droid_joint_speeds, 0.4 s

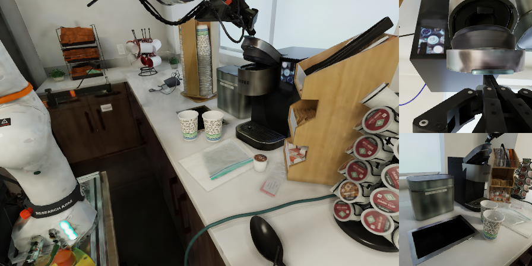R joints 8 -6 -3 -115 1 152 -3, 686 54 408, 67 8 -74, -10 99 1, 0. Camera 201 -567 468, 34 80 -49, 90 -43 -7

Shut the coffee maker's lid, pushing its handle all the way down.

[0.00, -0.09, 0.00, -0.31, -0.02, 0.17, 0.00, 1.00]
